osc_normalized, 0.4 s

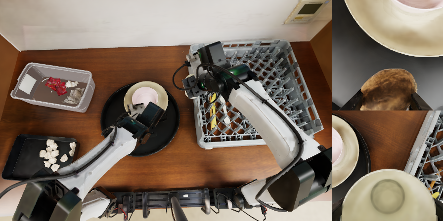R 402 -90 216, 46 21 -86, 41 -91 0, 75. L 269 121 91, 34 12 -93, 22 -98 -4, 41. Camera 69 27 794, 37 -1 -93, -4 -100 0

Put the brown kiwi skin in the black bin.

[0.001, 0.000, 0.002, 0.000, 0.000, 0.000, -0.34, -0.026, 0.268, 0.084, 0.000, -0.004, 0.034, 0.50]
